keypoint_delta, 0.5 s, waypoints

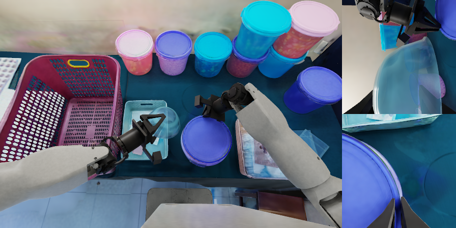R 148 682 305, -42 91 5, 10 -1 99, 7. L -34 518 210, 75 22 62, -17 98 -14, 48. Base. Head 0 66. Camera 896, 0 91 41, 100 0 0

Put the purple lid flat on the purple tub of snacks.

R499505499499499505498500492 L500500500501494501499506499 B500500500
